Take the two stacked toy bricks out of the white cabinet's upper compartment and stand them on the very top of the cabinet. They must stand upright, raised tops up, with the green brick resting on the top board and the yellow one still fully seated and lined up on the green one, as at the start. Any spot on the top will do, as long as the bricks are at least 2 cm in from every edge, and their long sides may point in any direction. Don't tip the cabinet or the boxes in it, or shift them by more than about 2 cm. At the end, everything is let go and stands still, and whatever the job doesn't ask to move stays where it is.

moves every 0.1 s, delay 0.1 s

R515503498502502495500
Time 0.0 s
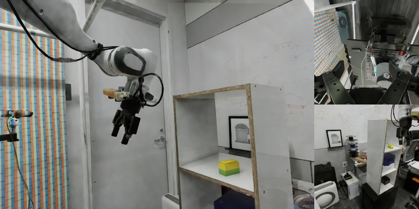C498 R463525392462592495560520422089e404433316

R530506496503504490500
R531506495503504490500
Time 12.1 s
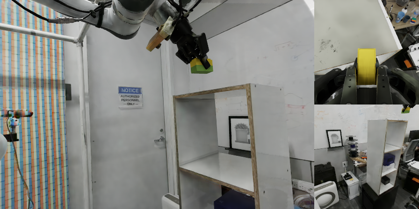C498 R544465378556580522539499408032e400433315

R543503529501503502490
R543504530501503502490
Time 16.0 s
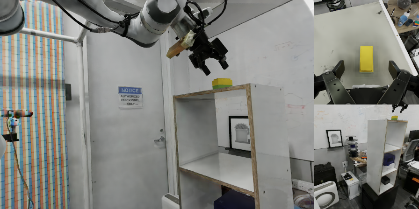C498 R559466391556580522536500407088e417433323

R492499497
R495503498499499503500
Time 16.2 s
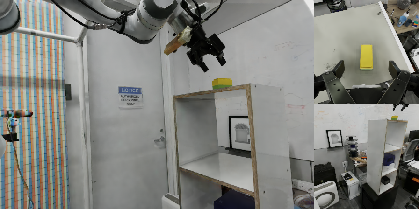C498 R557464390556580522536500407088e415433322

R496502499
R497500500
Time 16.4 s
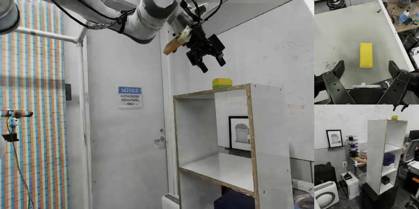C498 R556465390555581521536500407088e415433322

R498498501
R499497501
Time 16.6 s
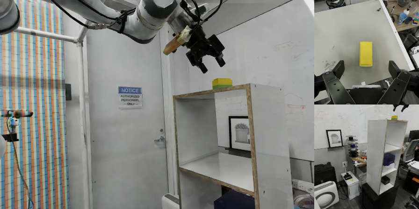C498 R556465390555581521536499407088e415433322

R499498501
hold
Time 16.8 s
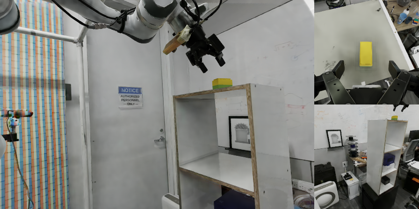C498 R556465389555581521536499407088e415433322

hold
hold
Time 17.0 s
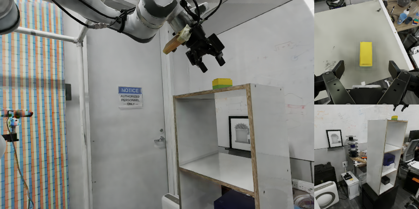C498 R556465390555581521536499407088e415433322

hold
hold
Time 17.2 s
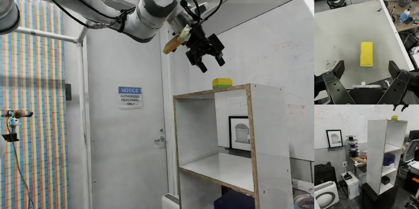C498 R556465390554581521537500407088e415433322

hold
hold
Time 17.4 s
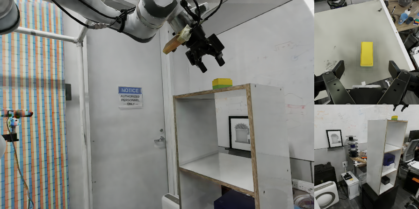C498 R556465390554581521537500407088e415433322

hold
hold
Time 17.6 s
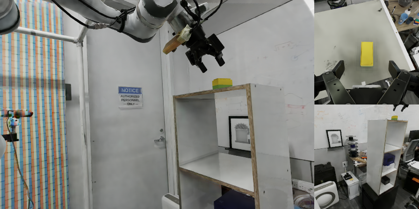C498 R556465390554581522537500407088e415433322

hold
hold
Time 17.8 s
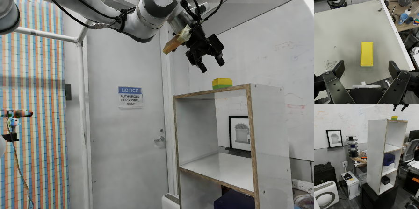C498 R556465390554581522537500407088e415433322

hold
hold
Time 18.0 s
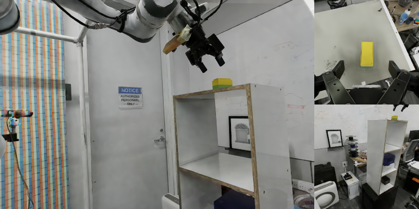C498 R556465390554581522537500407088e415433322

hold
hold
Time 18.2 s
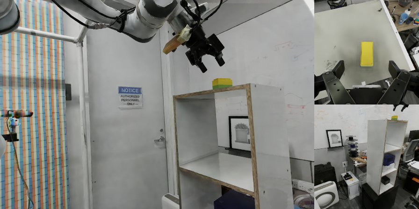C498 R556465390554581522537500407088e415433322

hold
hold
